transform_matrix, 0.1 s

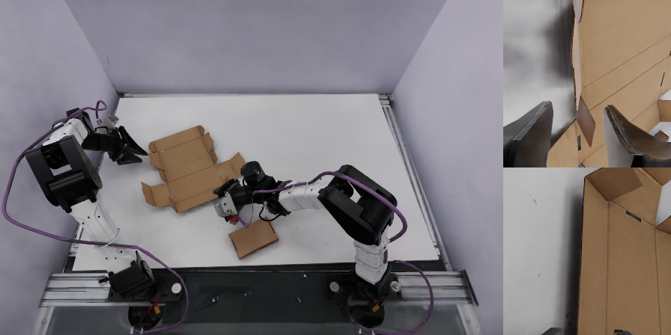R 261 117 57, 1 89 -45, 69 32 65, 30. L 420 394 64, 37 -56 -74, 33 -67 67, 32. Camera -110 9 862, 51 0 -86, 0 -100 0
right matrix: -0.722 0.692 0.006 0.261 0.317 0.324 0.891 0.117 0.615 0.645 -0.453 0.057; gripper: 0.030
left matrix: 0.867 0.331 0.372 0.420 0.494 -0.668 -0.557 0.394 0.064 0.666 -0.743 0.064; gripper: 0.032

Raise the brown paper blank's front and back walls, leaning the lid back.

right matrix: -0.727 0.687 0.008 0.268 0.312 0.320 0.895 0.121 0.612 0.653 -0.447 0.038
left matrix: 0.863 0.318 0.393 0.424 0.501 -0.638 -0.585 0.382 0.065 0.702 -0.709 0.045; gripper: 0.031
